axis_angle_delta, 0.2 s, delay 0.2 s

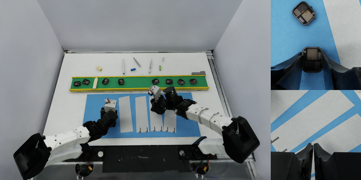R 235 -72 92, 35 66 -66, 82 -56 -13, 0. L 206 174 41, 77 -11 -63, -18 -98 -5, 36. Camera -162 26 962, 52 0 -86, -1 -100 -1

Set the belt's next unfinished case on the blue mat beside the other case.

right rotation: -0.23 -0.84 -0.49 0.1
left position: 1.0 -0.3 -1.0; rotation: -0.62 -0.67 0.41 5.7; gripper: 3.0
